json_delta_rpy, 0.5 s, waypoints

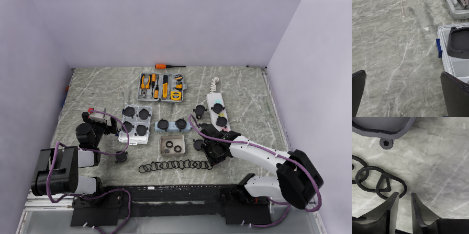R 146 -183 25, 21 11 -97, 44 -90 0, 16. L 344 301 89, 97 -14 -18, -16 -98 -8, 88. Camera -185 -1 953, 52 -2 -85, -2 -100 1

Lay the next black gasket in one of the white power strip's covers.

{"right": {"position": {"x": 1.1, "y": 0.5, "z": -11.8}, "rotation": {"roll": 0.2, "pitch": -0.4, "yaw": 0.1}, "grip": 0.19}, "left": {"position": {"x": 0.1, "y": 0.0, "z": 0.3}}}
